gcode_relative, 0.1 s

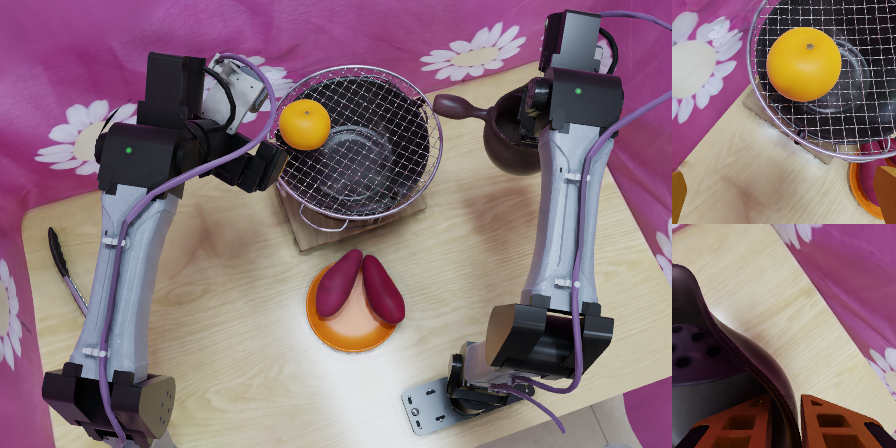R 271 -426 278, 23 -44 -87, -60 -77 23, 10. L 380 -11 293, 37 -47 -80, -78 -63 1, 93. Camera -60 5 1078, 34 -11 -93, -32 -95 0

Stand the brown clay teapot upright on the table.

T1 G91 G1 X-2.9 Y-8.7 Z-10.8 A0.0 B0.1 C-2.9 S0.0
T2 G91 G1 X3.4 Y-10.9 Z-6.5 A0.0 B-0.1 C0.2 S93.0
